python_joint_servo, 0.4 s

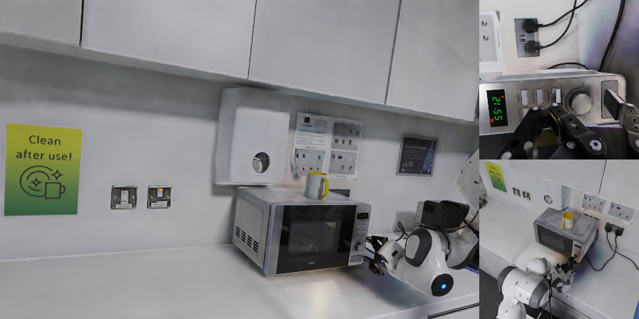R joints -16 9 15 -145 -162 120 82, 619 -70 91, 95 -29 -9, -8 5 -100, 60. Camera -123 937 480, 87 -49 -9, -48 -87 11
arm.servo_j([-0.279, 0.151, 0.260, -2.539, -2.819, 2.094, 1.430])
arm.gripper.move(0.060)

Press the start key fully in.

arm.servo_j([-0.280, 0.143, 0.256, -2.518, -2.777, 2.142, 1.381])
